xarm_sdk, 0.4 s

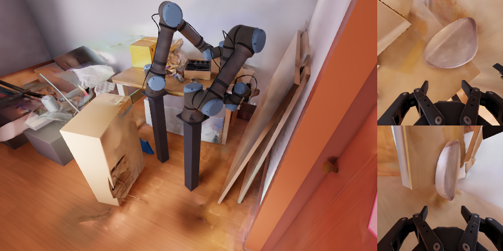R 503 -326 820, 81 23 -54, 47 29 83, 88. L 480 -116 862, 22 -7 -97, -22 -98 2, 88. Camera -721 -981 1541, 53 58 -62, 74 -67 0
right.set_servo_cartesian([502.5, -325.8, 820.2, 122.8, 7.0, 110.4])
right.set_gripper_position(850)
left.set_servo_cartesian([480.2, -115.7, 862.4, 178.9, -13.0, -12.3])
left.set_gripper_position(850)

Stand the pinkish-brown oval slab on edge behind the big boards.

right.set_servo_cartesian([556.7, -294.0, 804.6, 124.9, 4.6, 118.9])
left.set_servo_cartesian([452.4, -82.6, 970.8, 175.5, -15.2, -12.0])
